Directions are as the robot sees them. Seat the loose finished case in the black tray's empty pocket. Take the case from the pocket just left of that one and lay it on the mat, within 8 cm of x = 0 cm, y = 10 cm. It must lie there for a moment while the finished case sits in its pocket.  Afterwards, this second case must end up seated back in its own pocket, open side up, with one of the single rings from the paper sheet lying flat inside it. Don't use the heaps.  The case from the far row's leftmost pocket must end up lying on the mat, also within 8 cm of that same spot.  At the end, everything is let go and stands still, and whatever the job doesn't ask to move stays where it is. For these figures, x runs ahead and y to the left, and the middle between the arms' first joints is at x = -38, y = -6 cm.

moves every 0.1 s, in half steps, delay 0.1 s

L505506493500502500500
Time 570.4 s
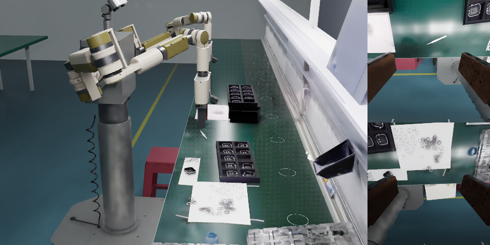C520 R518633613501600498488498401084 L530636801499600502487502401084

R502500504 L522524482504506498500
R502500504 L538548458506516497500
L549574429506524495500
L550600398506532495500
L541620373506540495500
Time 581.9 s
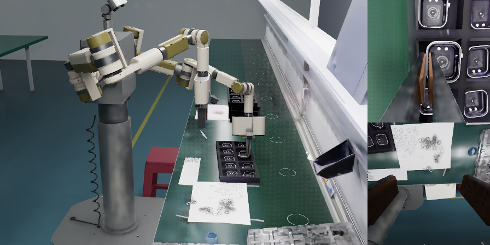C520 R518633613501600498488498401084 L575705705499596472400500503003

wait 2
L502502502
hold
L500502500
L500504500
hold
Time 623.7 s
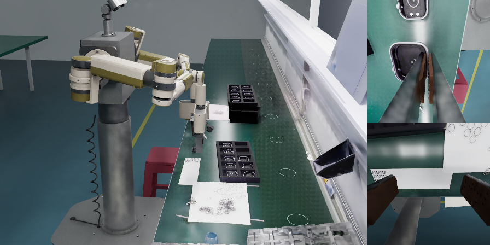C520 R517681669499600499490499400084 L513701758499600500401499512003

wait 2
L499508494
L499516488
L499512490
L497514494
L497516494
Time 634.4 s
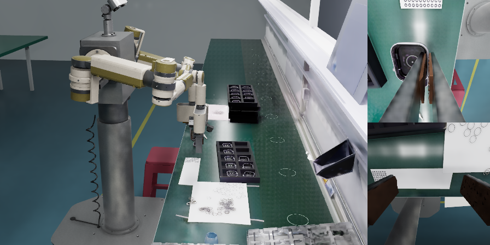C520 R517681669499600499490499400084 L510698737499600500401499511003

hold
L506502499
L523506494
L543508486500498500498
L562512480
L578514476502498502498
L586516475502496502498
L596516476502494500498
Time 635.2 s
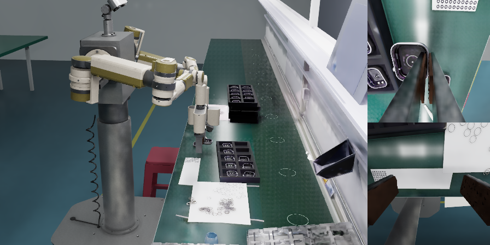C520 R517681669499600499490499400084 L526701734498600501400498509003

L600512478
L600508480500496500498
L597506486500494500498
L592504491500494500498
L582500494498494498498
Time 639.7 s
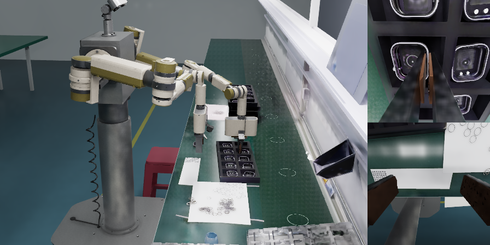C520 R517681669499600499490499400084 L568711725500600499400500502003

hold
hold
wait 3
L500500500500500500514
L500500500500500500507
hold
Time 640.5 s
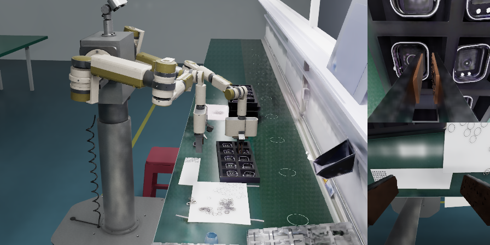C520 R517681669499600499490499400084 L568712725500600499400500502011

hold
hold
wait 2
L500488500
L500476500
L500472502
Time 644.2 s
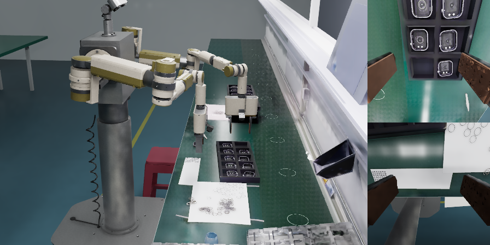C520 R517681669499600499490499400084 L567687729499600499400499503083

hold
hold
hold
hold
hold
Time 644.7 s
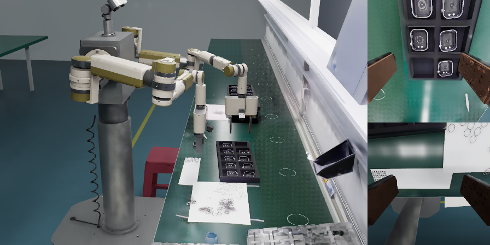C520 R517681669499600499490499400084 L567687729499600499400499503083

done
